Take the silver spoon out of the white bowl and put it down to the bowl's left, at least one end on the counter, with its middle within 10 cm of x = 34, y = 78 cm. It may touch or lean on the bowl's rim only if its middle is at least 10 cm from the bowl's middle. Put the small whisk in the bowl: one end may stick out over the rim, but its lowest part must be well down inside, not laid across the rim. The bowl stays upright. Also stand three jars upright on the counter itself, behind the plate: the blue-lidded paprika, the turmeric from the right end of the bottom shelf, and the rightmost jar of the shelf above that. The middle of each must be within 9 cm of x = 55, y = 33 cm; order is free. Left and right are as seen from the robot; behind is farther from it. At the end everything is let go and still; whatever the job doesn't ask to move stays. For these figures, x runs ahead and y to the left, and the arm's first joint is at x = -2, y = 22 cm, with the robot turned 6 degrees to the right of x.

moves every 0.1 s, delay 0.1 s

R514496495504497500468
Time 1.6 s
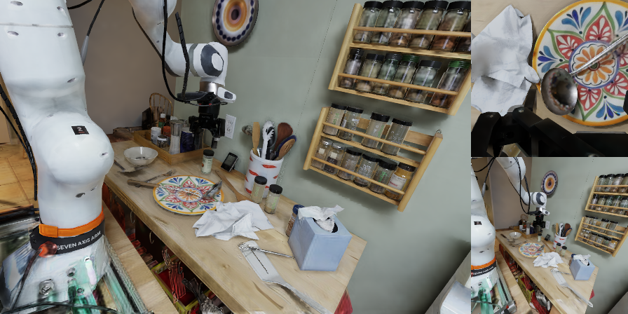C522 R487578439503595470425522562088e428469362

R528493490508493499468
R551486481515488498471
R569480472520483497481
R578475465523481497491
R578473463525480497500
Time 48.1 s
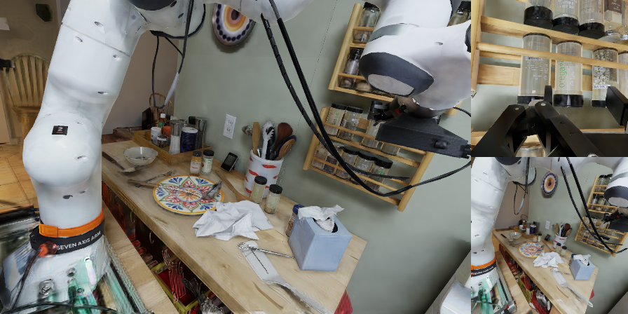C522 R612522399534547581407505536059e470481364

R538489497502497506500
R522491499502497506500
R510491500502498506500
R501491501502498506500
R496491501503498506500
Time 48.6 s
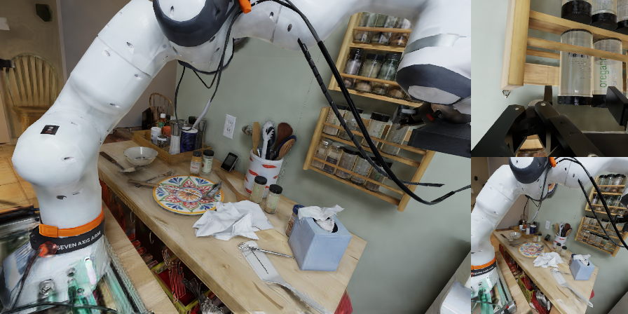C522 R625522398533548582406505535059e485493364

R494490501503498506500
R493491500503499506500
R494493498502499505500
R496496499501500503500
R497500500
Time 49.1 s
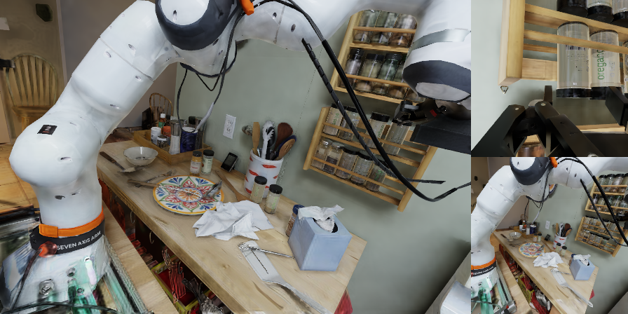C522 R624519398530547583406501533059e486493363

R498502501
R498503501
R499503500
R499502499
R499502499
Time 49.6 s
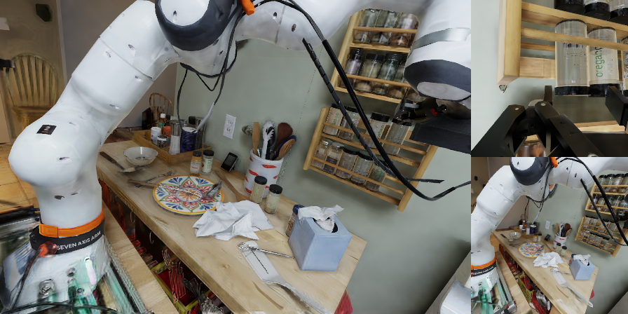C522 R624519398529546584406500533059e486494363

R499502499
hold
hold
hold
hold
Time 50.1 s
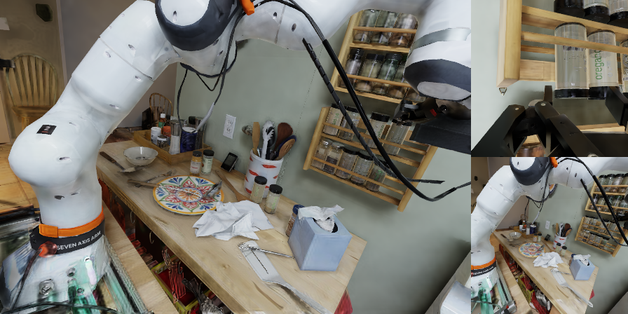C522 R623519398529547583406500533059e486494364

R504506511
R509513522
R513517530
R516521532
R517518528
R516514522
R516509517
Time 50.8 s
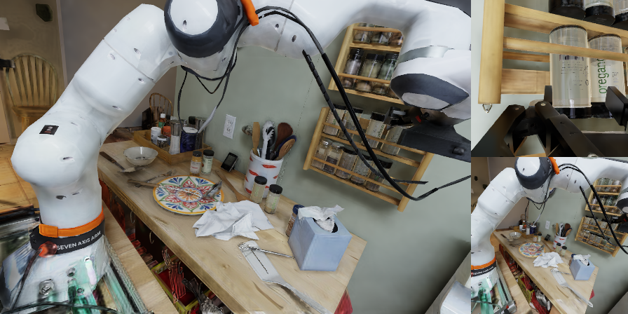C522 R625526409528548583405499532059e487496366

R516507515
R514503510
R512501507
R511499504
R510498502
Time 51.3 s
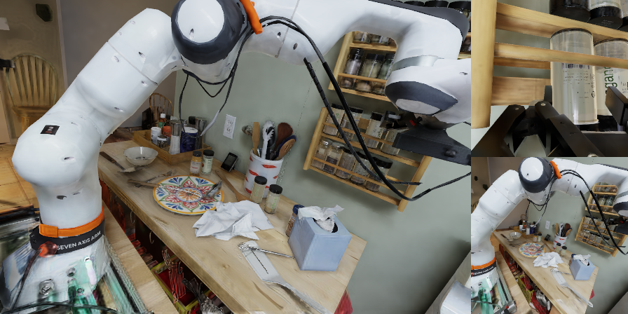C522 R627528413528549583405500532059e489498368

R510498502502502499460
R510498502502502499460
R509499502502501499460
R507499501502501500460
R505499500501500500460
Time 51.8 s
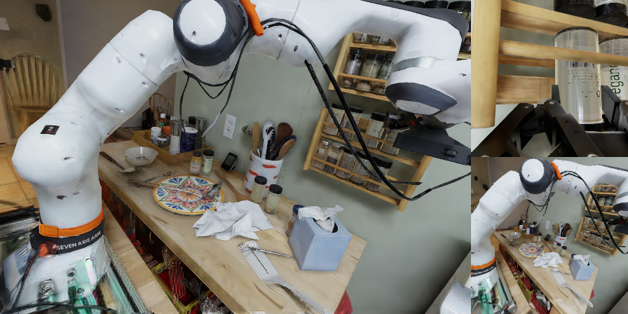C522 R629528413529548583406500533046e489498368

R503499499501500500460
R501500498
R500500497
R500500497
R500501497
R498494495
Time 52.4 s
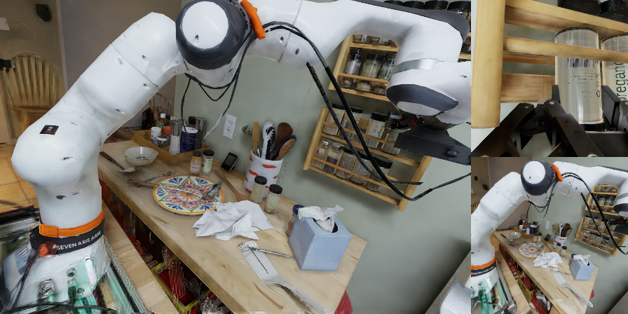C522 R629528414529547583406500533046e490499368

R497487493
R494485487
R491485483
R486487481
R483489480
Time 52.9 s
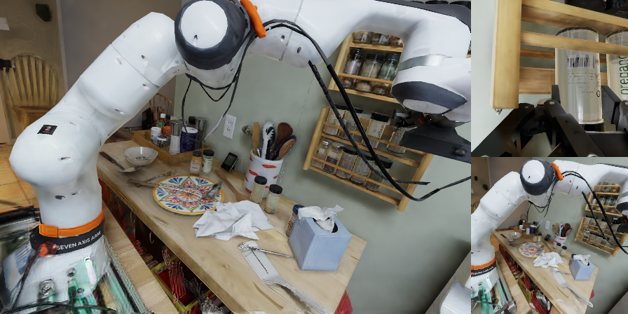C522 R631525410531546583406500535046e491499366

R480486478
R477481478
R474474475499497501490
R472469472498497501490
R470473471498497501490
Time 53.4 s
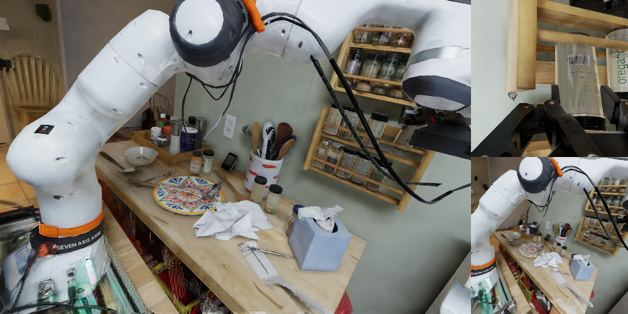C522 R630520401532545583407500536046e490498363

R470480473497497502490
R472488477497497502490
R474493483498497502490
R475495490499497502490
R476496493499497502490
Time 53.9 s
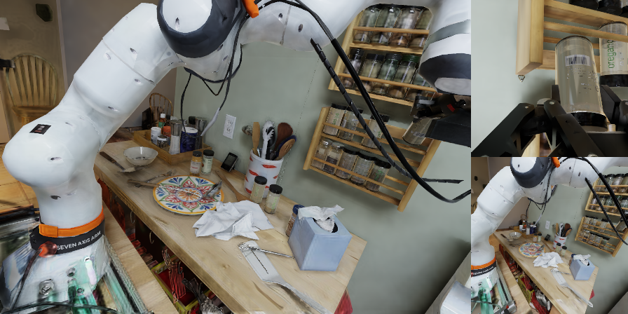C522 R627514392532545583407501536046e488495359

R475496494498497502490
R475495494498497501490
R475494493498497501490
R475494493499496501490
R476495495499496501490
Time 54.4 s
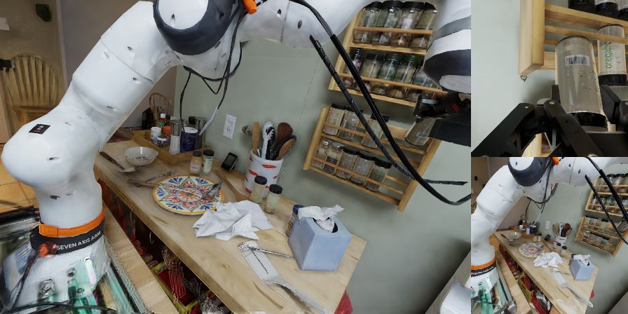C522 R626514389532546583407500536046e488495358

R477496497498496501490
R478497500498497501490
R479497502498496501490
R479497503498496501490
R479497503498497501490
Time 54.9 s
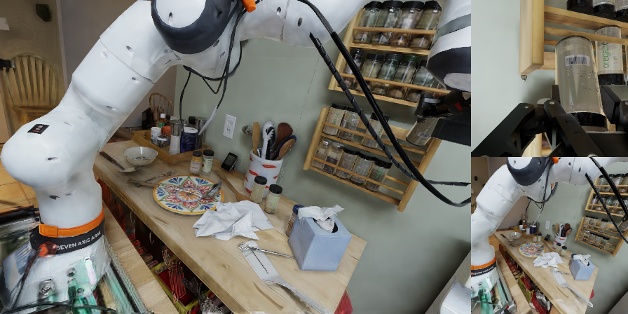C522 R625514388531546583406500535046e487494358

R482497502
R486498501
R490502500
R496505498
R500507498
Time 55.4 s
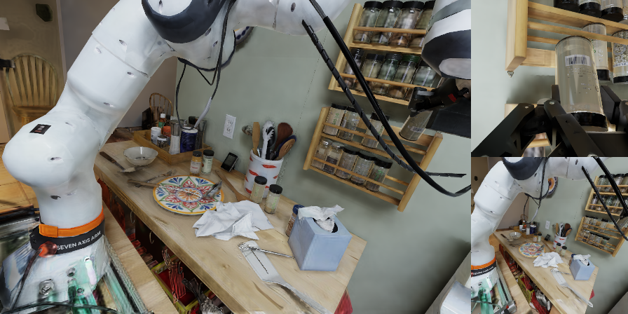C522 R620511388529547583406500533046e484491358

R502505499
R503502500
R504499501
R504497501
R504497500
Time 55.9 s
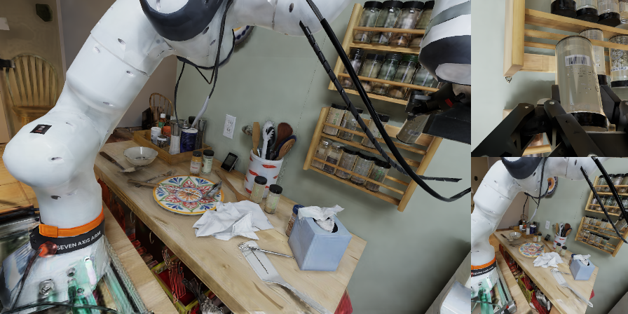C522 R619513388529548583406499533046e483490358

R504497500
R504497500
R504498500
R504499500
R504500500
R504501499
R504501499
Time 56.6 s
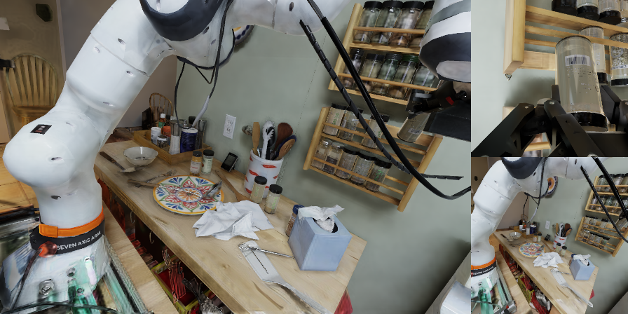C522 R619512388529548583406500533046e483490358

R503502499
R503502499
R503501499
R503500499
R502499500
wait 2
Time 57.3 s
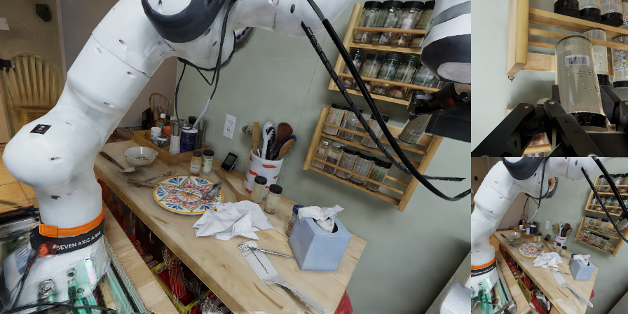C522 R620513388529548583406500534046e484491358

hold
hold
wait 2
R487505505500499500490
R474511510499498500490
R451521518498496500490
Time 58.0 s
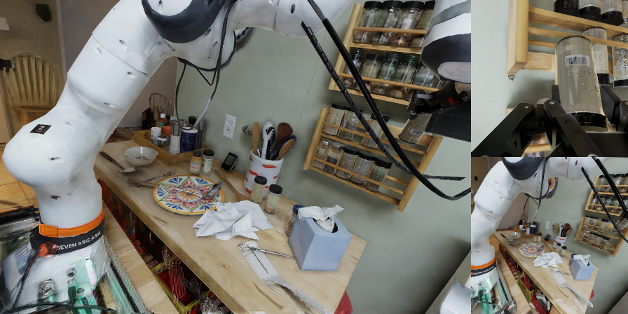C522 R620513388529548583406499534046e481489359

R430529525496495500490
R409534530495494500490
R395537534495493500490
R385540535495491500490
R380542536495490500490
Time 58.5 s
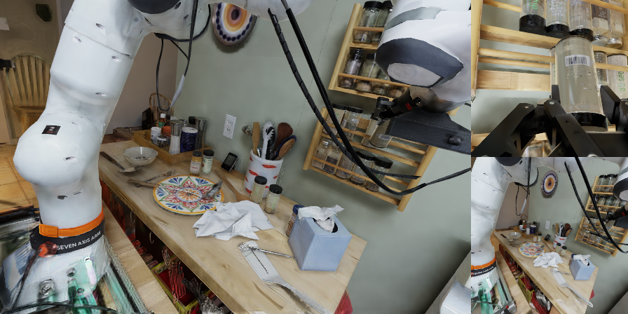C522 R601523398526553581405499531046e466479360

R379545538495490500490
R380546539495490500490
R382547542494489499490
R385547543493488499490
R389548545492488498490
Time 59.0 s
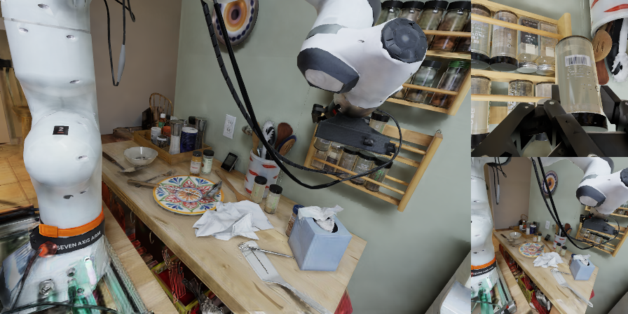C522 R569537412518558579403497524046e442471353

R393549547492488498490
R399550549492487498490
R403551551491487498490
R411551553491487497490
R417550556491487497490
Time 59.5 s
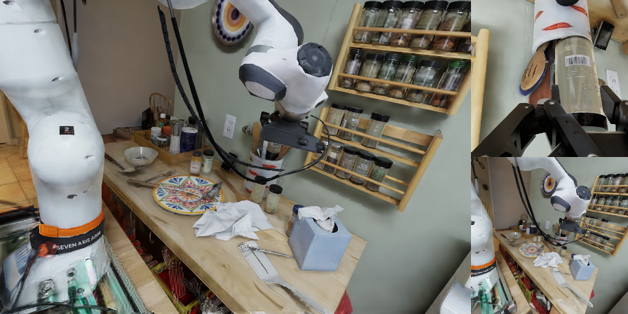C522 R540553433508565576401498512046e430469350

R423549560492487498490
R428549562492487498490
R434549560492487498490
R440551557492488499490
R451554547493490499490
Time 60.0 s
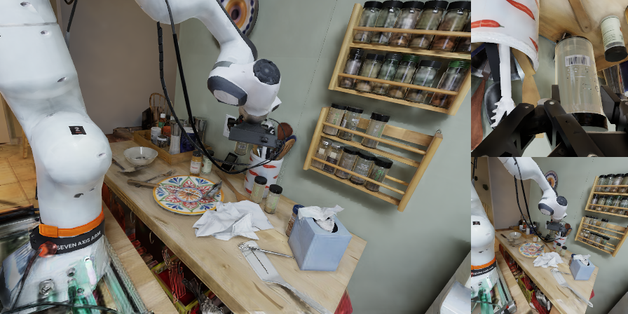C522 R517568457499571570400499499046e430469355

R460555537494491499490
R472555525495492498490
R481555517497493497490
R488555510498494496490
R491556505498494496490
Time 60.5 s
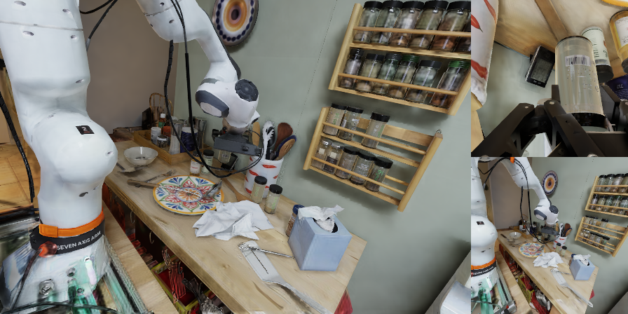C522 R507586468494574567400496495046e438471366

R493556502498494496490
R494555500499495496490
R494548500499495496490
R494541500499495496490
R493531500498495496490
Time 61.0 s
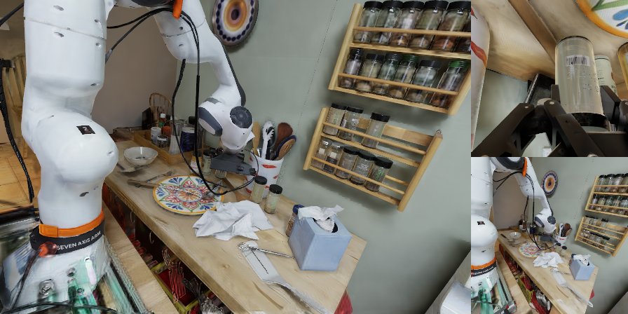C522 R507605469493574567400496495046e446474376

R493523500499495495490
R492518499499495495490
R492516498499495495490
R491512497499495496490
R491508497499495496490
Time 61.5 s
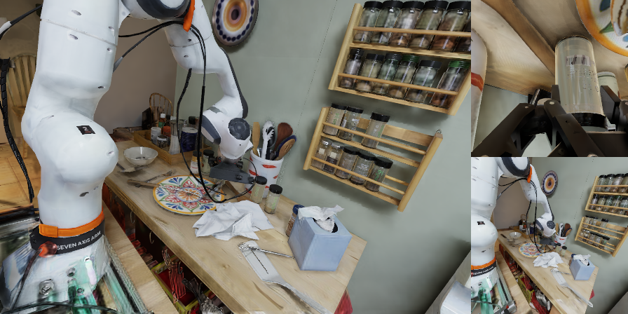C522 R507611470494574567400496495046e450477381

R491505497499495496490
R490505496498495496490
R490505495498495496490
R490505495498495496490
R490504495498496497490
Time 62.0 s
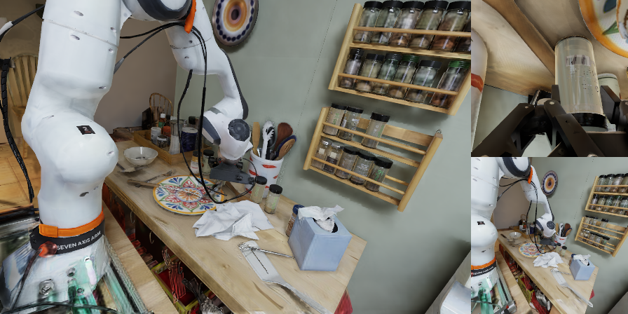C522 R507611470494574567400498493046e451477382

R491504494499497498490
R492504494
R492504493
R493504493
R493504493
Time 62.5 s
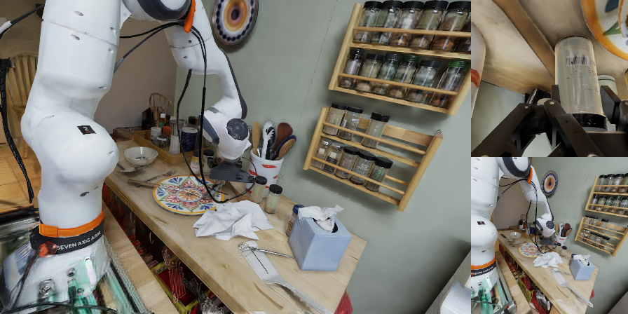C522 R506611470494575566400501491046e450477382

R494504494
R496504495
R496504495
R497504496
R497504496
R497504496
R497504496
R497504496
R497504496
R497504496
R497504496
R497504496
R498504496
R498504496
R498504497499500501516
